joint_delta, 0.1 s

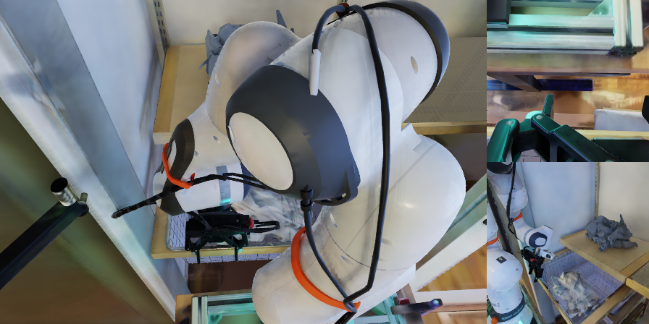R joints 15 -2 23 -165 27 137 13, 158 187 -112, -48 2 -87, 2 100 2, 88. Camera -155 154 704, 60 -6 -80, -10 -100 0

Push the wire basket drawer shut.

R506527506478503564503499
